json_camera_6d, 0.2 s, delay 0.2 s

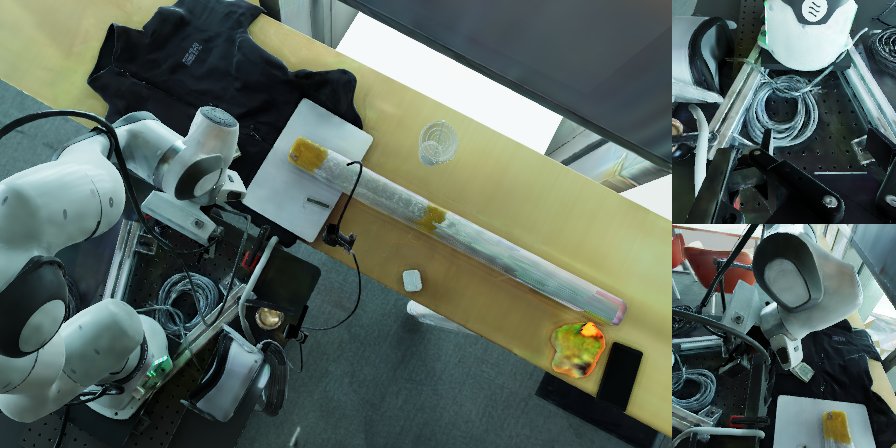R -322 59 1287, -35 72 60, -89 -46 4, 89. Camera 1480, 1 -13 -99
{"arm": {"position": [-0.322, 0.059, 1.287], "rotation": [-0.301, 0.517, -0.801, -0.888, -0.458, 0.038], "gripper": 0.089}}

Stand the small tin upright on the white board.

{"arm": {"position": [-0.321, 0.058, 1.290], "rotation": [-0.337, 0.509, -0.792, -0.876, -0.479, 0.065], "gripper": 0.089}}
